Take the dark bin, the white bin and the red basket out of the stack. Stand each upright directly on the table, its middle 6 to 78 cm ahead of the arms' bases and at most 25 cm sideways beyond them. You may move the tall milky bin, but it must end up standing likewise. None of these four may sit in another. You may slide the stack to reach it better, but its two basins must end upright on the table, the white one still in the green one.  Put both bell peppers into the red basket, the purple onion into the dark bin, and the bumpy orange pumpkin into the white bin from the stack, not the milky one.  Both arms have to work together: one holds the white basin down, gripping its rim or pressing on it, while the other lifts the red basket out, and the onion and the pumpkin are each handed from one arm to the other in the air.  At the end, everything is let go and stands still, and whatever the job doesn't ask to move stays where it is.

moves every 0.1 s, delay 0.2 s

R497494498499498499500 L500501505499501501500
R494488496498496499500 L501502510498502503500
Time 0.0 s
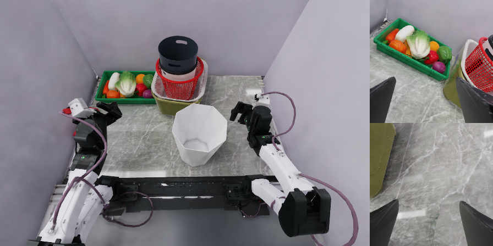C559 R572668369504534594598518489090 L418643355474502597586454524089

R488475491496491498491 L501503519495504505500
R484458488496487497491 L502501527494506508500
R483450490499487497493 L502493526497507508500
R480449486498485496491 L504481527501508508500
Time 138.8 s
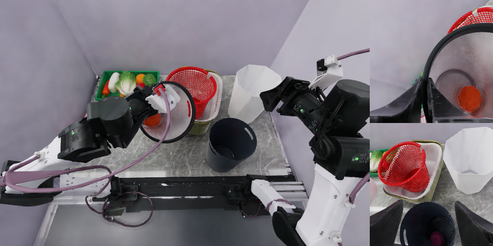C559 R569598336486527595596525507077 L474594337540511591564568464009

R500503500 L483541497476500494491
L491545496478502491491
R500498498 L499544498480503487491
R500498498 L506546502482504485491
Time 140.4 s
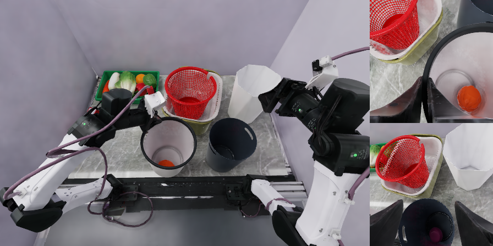C559 R569600336485531594597525507077 L480636336576546546549506413009

L509520528499493493491
L505516526501491494491
L503519525501490494491
L500521525500489496491
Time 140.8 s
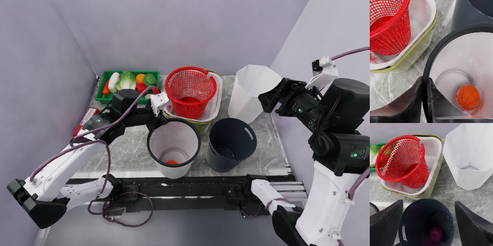C559 R569600336485531594597525507077 L485643339580544540545500411009

L499515524500489496491
L497512524501489496491
L497512523501489497491
L496515522501488498491
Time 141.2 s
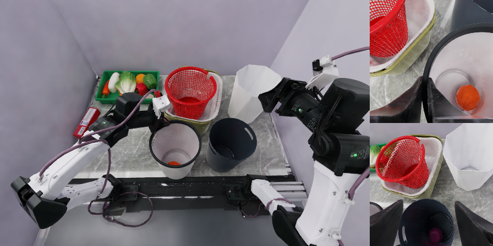C559 R569600336485530594597525507077 L486647340581544539544498410009

L496516521500488498491
L495515521500488498491
L495512521500488498491
L495510520501488498491
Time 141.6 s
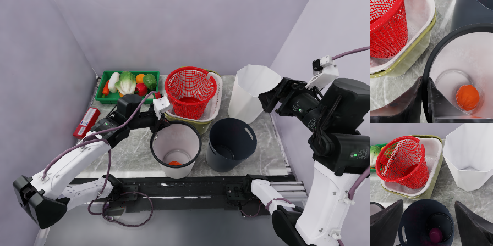C559 R569600336485530594597525507077 L486651340581543539544498410009

L495508520501488498491
L495508520501488498491
L494506520500488498491
L494506520500488498491
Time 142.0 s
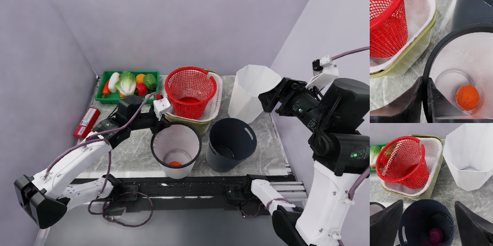C559 R569600336485530594597525507077 L486652340581543539544498410009

L494506519500488498491
L494506519500488498491
L494505518501489499491
L495502517502490499491
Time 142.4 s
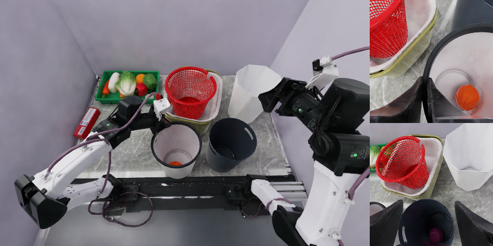C559 R569600336485530594597525507077 L486653341581542540546496411009

L496500515502492500491
L496501511502494501491
L497500507501496501491
L498501503
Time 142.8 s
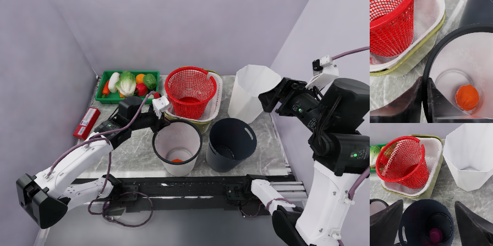C559 R569600336485530594597525507077 L486653344579541546552496415009

hold
hold
hold
hold
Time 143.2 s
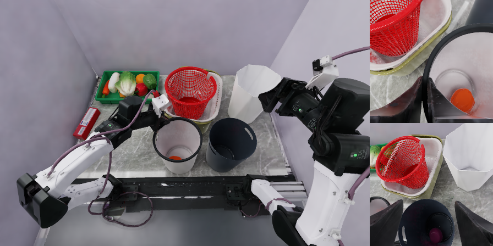C559 R569600336485530594597525507077 L485653346577541548554497416009

hold
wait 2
R498507504497502501500 L500501499500501501533
R496514509495503503500 L500501499500501501533
R492526517492506504491 L498496498500501501529
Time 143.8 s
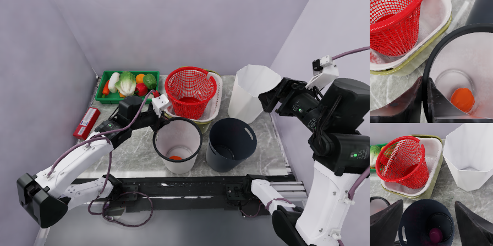C559 R569600336486530594597524507077 L485653346577541548554497416012

R491534523490509506491 L496494496
R492535526490511506493 L494490495
R494534529491514505491 L491481495
R494533531491515505491 L489474496499499501500
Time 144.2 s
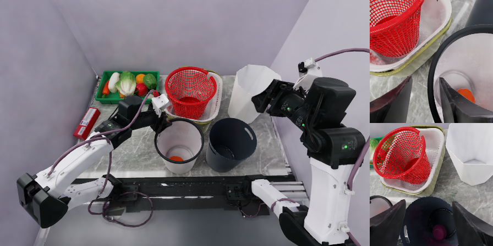C559 R564610340485539591596528503069 L485652346578540549554497416041

R491534532491514504494 L487470496
R494525526494512504500 L489478495
R495525525496512503494 L490484504496496502500
R493527526497511502494 L491488513495493503500
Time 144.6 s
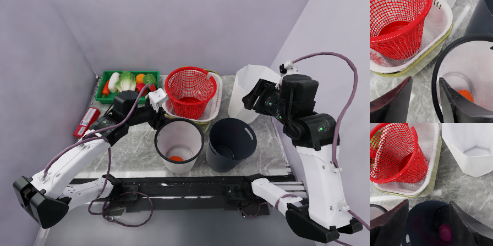C559 R561620348492548587595530492060 L484645347577538551555498417041

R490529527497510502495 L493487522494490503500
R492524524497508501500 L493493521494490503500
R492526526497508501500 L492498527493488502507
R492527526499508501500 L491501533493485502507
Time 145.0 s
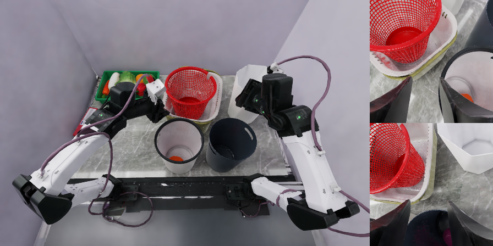C559 R559629355498553585594530483055 L483638352575538554559497419041

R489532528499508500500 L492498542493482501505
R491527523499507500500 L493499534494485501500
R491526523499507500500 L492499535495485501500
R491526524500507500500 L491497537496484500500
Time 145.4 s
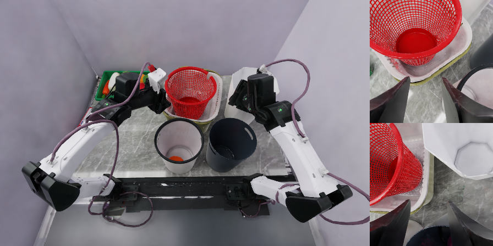C559 R556639362503556582593529477055 L483638362568541560568494427047

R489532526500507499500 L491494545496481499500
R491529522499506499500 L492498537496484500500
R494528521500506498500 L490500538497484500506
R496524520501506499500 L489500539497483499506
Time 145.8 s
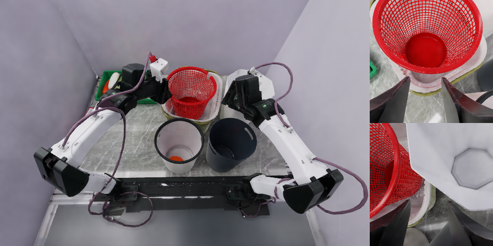C559 R552647368506558581592529473055 L483638374561543567577491436047

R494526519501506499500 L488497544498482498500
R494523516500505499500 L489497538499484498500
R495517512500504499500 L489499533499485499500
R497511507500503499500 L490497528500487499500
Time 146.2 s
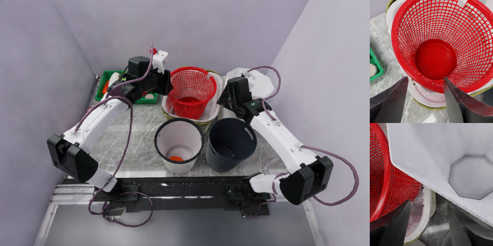C559 R551655374510558581591527469054 L482639385552544573584488448053

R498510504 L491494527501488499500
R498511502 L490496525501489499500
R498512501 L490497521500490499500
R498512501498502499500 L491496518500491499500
